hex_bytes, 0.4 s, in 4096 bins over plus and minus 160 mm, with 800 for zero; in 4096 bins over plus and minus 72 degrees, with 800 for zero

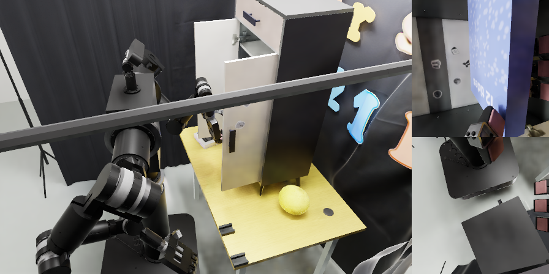R -155 1304 766, 25 65 72, 15 71 -69, 94, tips -32 88 163, 13 187 208, 9 213 185, 11 232 154. L 133 1060 1512, 13 33 94, -65 -68 33, 42, tips -27 -98 154, -18 -148 162, -27 -168 137, -28 -184 107. Base. Camera 1475, 0 62 79, 100 0 0

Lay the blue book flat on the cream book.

8008008008008008003308008008008008008008008008008008008006BF7908997D183C802AA3800800800800800800800800800800800800800800800
